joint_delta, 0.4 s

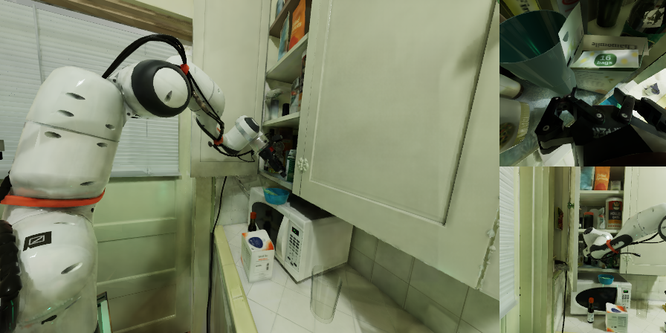R joints 4 12 7 -94 -49 118 -88, 717 -15 390, 39 -58 -71, -87 -49 -8, 88. Camera 54 -409 515, 71 69 -13, 70 -71 7

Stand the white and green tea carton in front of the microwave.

R521510500510470489531499
